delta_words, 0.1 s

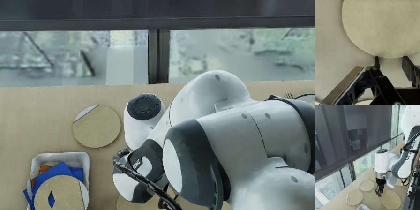R -31 1199 544, -1 100 1, -99 -1 -12, 40. Camera 1211, 0 85 53, 100 0 0

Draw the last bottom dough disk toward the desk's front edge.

R right 1 up 2 near 6 tipaway 0
